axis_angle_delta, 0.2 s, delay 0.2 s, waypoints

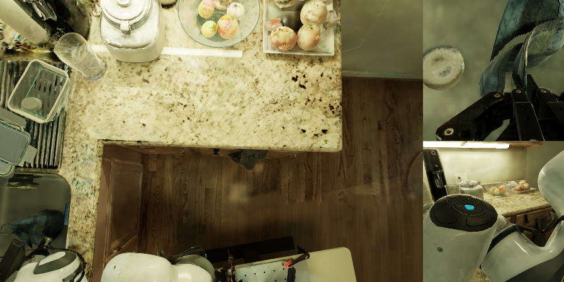R 358 786 -44, 28 36 -89, 80 -60 1, 8. Camera 511 139 1044, 11 -3 -99, -16 -99 1

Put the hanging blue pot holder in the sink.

position: -1.0 1.2 -5.6; rotation: -0.74 0.67 0.09 4.5; gripper: 0.0
